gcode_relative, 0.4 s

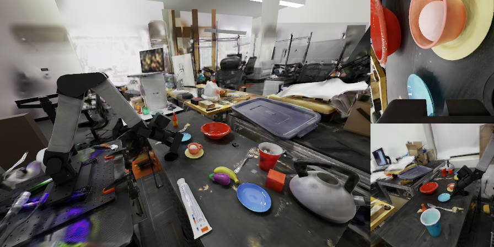R 480 50 30, 75 17 -64, -61 -20 -77, 1. Camera 267 -546 419, 39 82 -42, 88 -47 -9

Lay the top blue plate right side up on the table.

G91 G1 X0.2 Y0.1 Z0.1 A0.0 B-0.2 C0.0 S0.0
